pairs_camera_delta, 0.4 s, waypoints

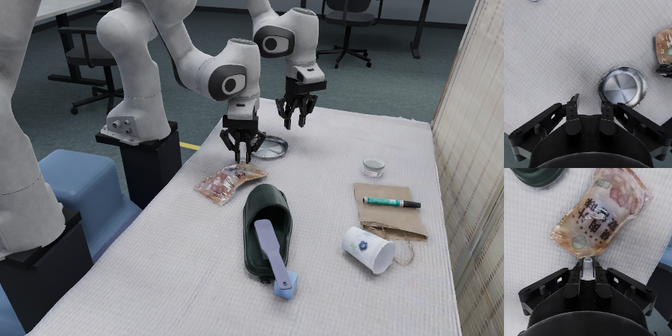R -26 -32 1113, -1 84 54, -100 -5 6, 18. L 134 -142 1200, -2 84 54, -91 21 -36, 40. Camera 607, 1 -84 -55

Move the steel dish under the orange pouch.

R: position x=-42 y=-42 z=-45 rotation rx=-2.1 ry=-7.8 rz=-4.8 grip=-17 | L: position x=-23 y=+13 z=-4 rotation rx=+0.1 ry=+0.2 rz=-0.3 grip=+1
